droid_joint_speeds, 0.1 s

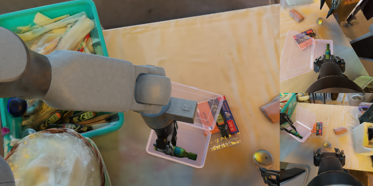R joints -147 16 67 136 79 -24 30, 251 -321 55, 43 7 -90, 17 -99 0, 73. L joints 141 82 -76 -93 -66 24 32, 323 -67 30, -23 -22 -95, -92 38 14, 28. Camera 116 42 975, 37 -4 -93, -10 -100 0

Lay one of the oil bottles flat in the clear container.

[0.00, 0.00, 0.00, 0.00, 0.00, 0.00, 0.00, 0.28, 0.10, -0.07, -0.08, 0.00, 0.09, 0.08, 0.04, 0.61]
